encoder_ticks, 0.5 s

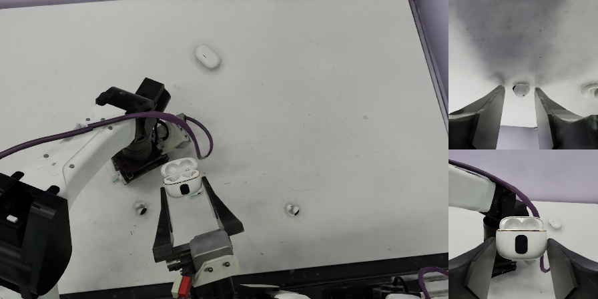R joints 80 95 46 76 69 -23, 223 34 275, 97 16 18, 17 -98 -6, 54. L joints -28 127 91 -65 -6 34, 320 184 15, -10 18 -98, -88 -47 1, 33. Camera 135 -11 771, 27 -3 -96, -11 -99 0
2957,3130,2570,2917,2832,1788,54,1733,3488,3083,1312,1979,2435,33

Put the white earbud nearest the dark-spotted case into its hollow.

2957,3130,2570,2917,2832,1788,12,1732,3487,3075,1319,1979,2433,23
